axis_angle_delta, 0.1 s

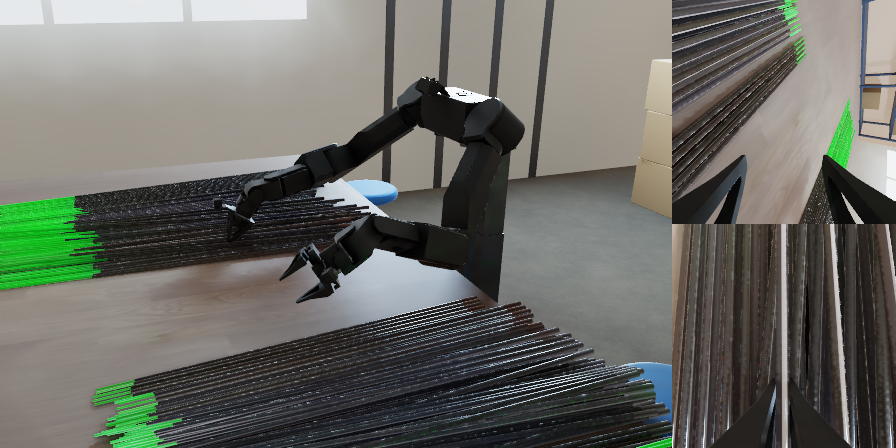R 630 -284 34, 51 -1 -86, -4 -100 -1, 9. L 629 425 179, 82 -14 -55, 51 -26 82, 60. Camera 987 1688 805, -32 -88 -34, -94 34 0

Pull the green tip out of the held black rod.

right position: -0.3 0.0 -0.3; rotation: 0.02 0.97 0.24 0.2; gripper: 0.0
left position: 0.0 0.0 0.0; gripper: 6.0
